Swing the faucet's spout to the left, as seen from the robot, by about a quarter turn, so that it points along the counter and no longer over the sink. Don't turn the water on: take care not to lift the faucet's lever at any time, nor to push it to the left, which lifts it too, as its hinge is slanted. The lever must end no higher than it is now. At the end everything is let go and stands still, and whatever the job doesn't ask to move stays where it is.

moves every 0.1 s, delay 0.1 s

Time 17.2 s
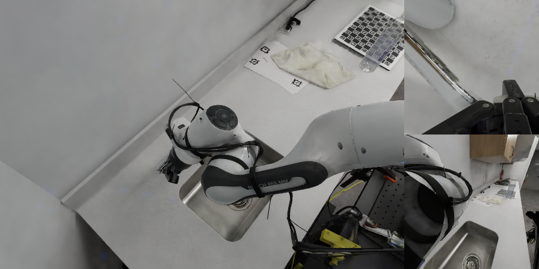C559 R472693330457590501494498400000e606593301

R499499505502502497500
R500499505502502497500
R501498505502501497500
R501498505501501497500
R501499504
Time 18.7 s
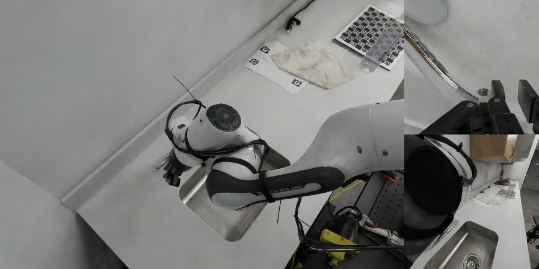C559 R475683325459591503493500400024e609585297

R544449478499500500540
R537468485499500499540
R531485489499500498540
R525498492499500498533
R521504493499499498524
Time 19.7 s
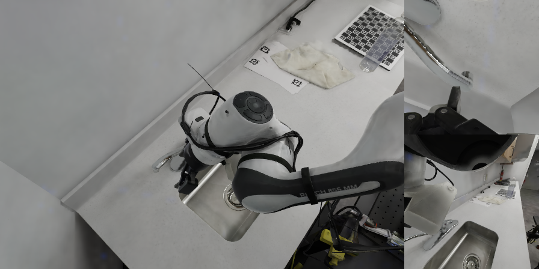C559 R485667319459591503492500400088e620569293

R503502499
R499502500
R497502500
R496501500
R496501501
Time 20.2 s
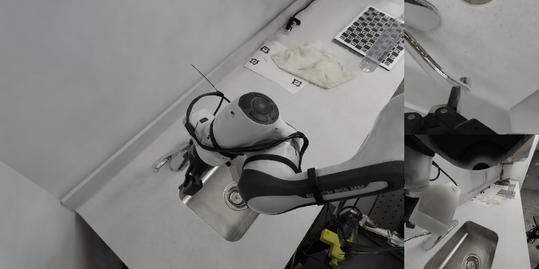C559 R488667318459591503492499400088e621568293

R497501502
R497501502
R497501502
R497501501
R497501501
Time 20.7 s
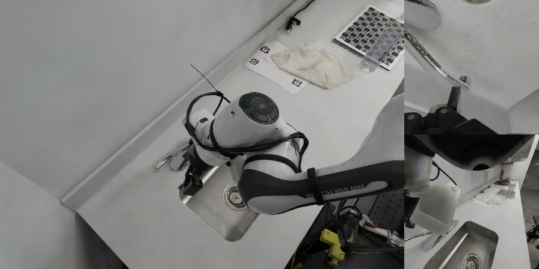C559 R487667318459591503493500400088e621568293

R497501500
R497501500
R497501500
R497501500
R497501501
R498501501
hold
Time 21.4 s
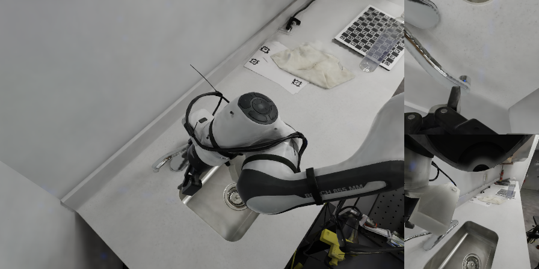C559 R487667318459591503493500400088e621568293

hold
hold
hold
hold
hold
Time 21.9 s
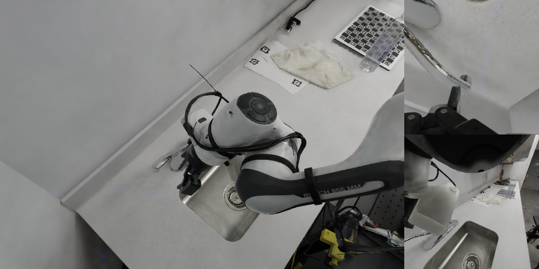C559 R486668318459591503493500400088e621568293

done
